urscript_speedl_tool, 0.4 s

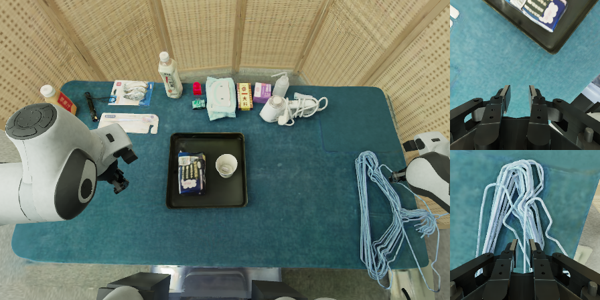R 571 772 194, -1 100 0, 99 1 17, 16. L -276 644 163, 0 100 -1, 60 -1 -80, 26. Camera 882, 1 94 35, 100 -1 0

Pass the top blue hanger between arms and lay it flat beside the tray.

speedl(in_tool([0.000, -0.001, 0.096, 0.00, 0.00, 0.00]), a=5) # right
rq_move(208) # right
speedl(in_tool([0.000, 0.000, 0.000, 0.00, 0.00, 0.00]), a=5) # left
rq_move(177) # left
